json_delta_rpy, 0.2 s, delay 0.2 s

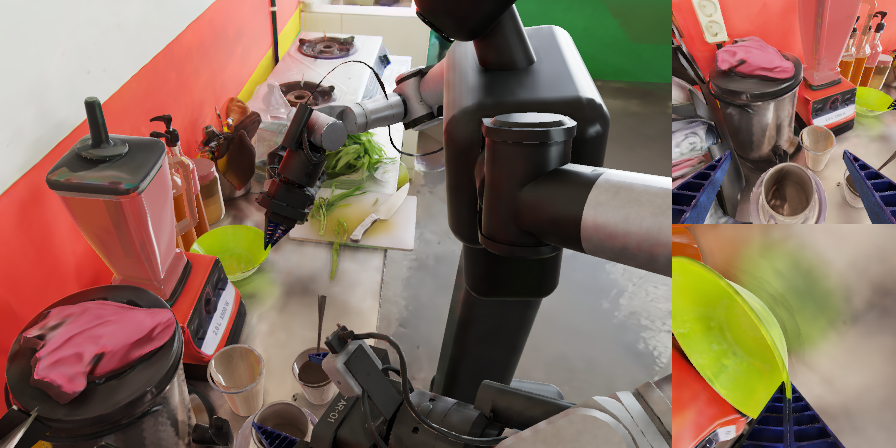R 427 -84 54, 39 47 -79, -75 -34 -57, 3. L 246 409 303, 88 -39 -28, -41 -91 -1, 103. Camera 138 718 823, 12 -75 -64, -99 -16 -1

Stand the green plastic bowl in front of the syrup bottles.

{"right": {"position": {"x": 0.1, "y": -0.5, "z": 0.4}, "grip": 0.27}}
